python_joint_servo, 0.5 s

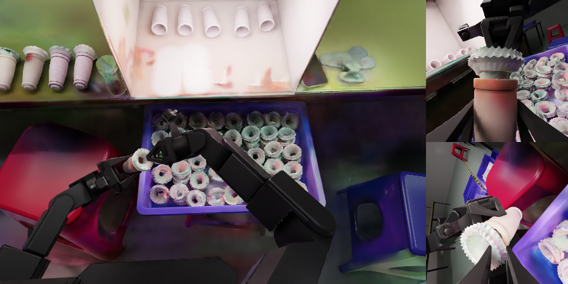R joints -40 33 56 -85 -101 4 56, 428 -47 -23, -3 86 -51, 42 -45 -78, 17. L joints 12 -13 -24 79 -18 -33 33, 426 4 -61, 45 -89 12, -79 -45 -42, 47. Camera 107 -176 750, 42 -5 -91, -5 -100 3
right.servo_j([-0.690, 0.580, 0.978, -1.486, -1.771, 0.069, 0.985])
right.gripper.move(0.017)
left.servo_j([0.203, -0.233, -0.415, 1.373, -0.307, -0.572, 0.569])
left.gripper.move(0.047)

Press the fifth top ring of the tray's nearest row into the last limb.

right.servo_j([-0.696, 0.552, 0.994, -1.422, -1.732, 0.157, 1.003])
right.gripper.move(0.000)
left.servo_j([0.203, -0.232, -0.417, 1.367, -0.311, -0.572, 0.573])
left.gripper.move(0.003)
